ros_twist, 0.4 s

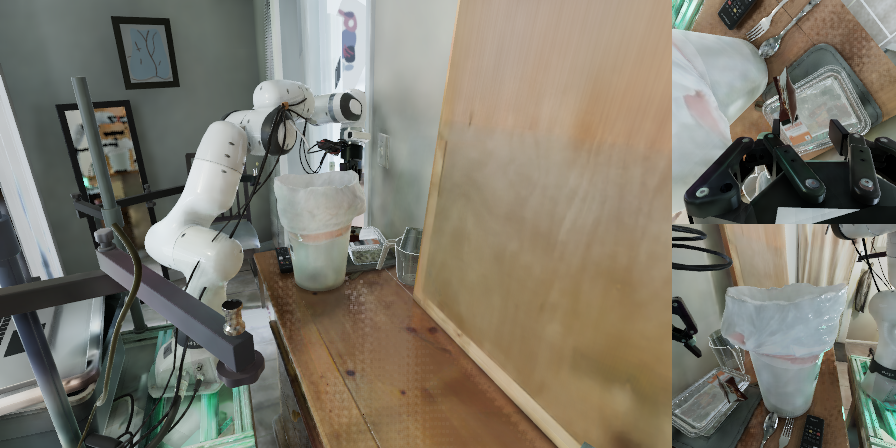R 494 372 222, -17 -34 -93, 64 68 -36, 55. Camera 77 -878 635, 26 89 -37, 96 -28 0

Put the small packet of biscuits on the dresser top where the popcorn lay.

twist: {linear: {x: -0.008, y: -0.017, z: -0.052}, angular: {x: -0.09, y: 0.05, z: -0.01}}
gripper: {position: 0.056}
